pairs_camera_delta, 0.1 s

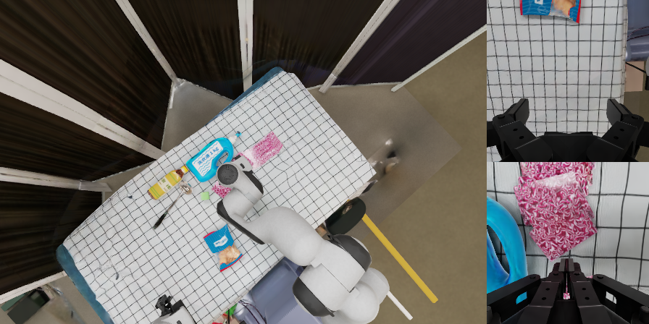R -47 64 1278, 1 7 100, 62 78 -7, 1. L -224 504 996, 0 10 99, 58 81 -8, 85. Camera 1351, 0 -10 -99

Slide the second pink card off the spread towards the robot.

R: position x=+0 y=+0 z=+3 rotation rx=-1.3 ry=-0.4 rz=-0.3 grip=-1
